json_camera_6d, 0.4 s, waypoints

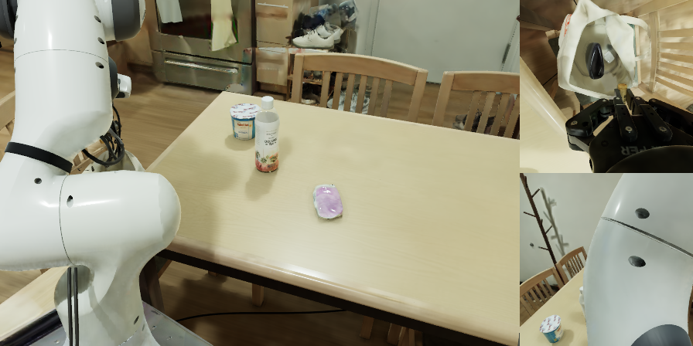R -438 -105 1307, -12 63 77, -78 -54 31, 15. Camera 732, 0 -81 -58
{"arm": {"position": [-0.438, -0.105, 1.307], "rotation": [-0.609, 0.567, -0.554, -0.784, -0.536, 0.313], "gripper": 0.015}}

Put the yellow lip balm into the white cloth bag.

{"arm": {"position": [-0.467, -0.054, 1.382], "rotation": [-0.608, 0.571, -0.551, -0.787, -0.528, 0.320], "gripper": 0.000}}
